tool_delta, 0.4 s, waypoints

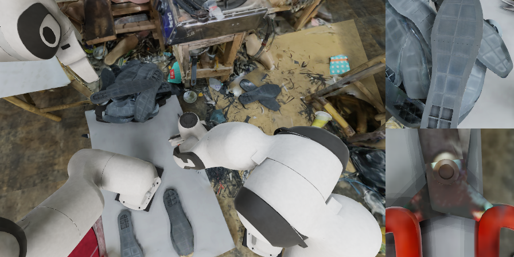R -14 853 224, 0 100 0, 94 0 33, 62. L -358 477 380, 0 100 0, 56 0 -83, 77. Camera 922, 0 95 32, 100 0 0

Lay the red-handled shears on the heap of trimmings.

R499500499500500500480 L500500500500500500501
